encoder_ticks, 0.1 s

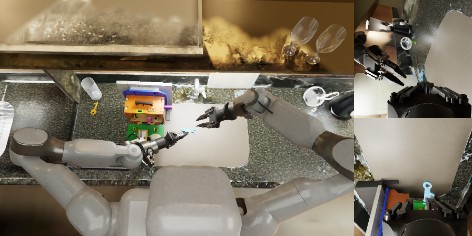R joints 81 39 -131 110 -105 5 45, 390 -109 191, -1 65 -76, -100 1 3, 28. L joints -28 -38 100 -132 10 23 -13, 352 -62 153, 43 -83 -35, -30 23 -92, 6. Camera 50 -5 1217, 33 -1 -94, 1 -100 1
2975,2493,558,3294,857,2099,2562,28,1727,1618,3182,545,2167,2306,1905,6

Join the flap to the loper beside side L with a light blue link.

2975,2493,558,3294,857,2099,2562,28,1761,1651,3164,534,2098,2271,1871,0
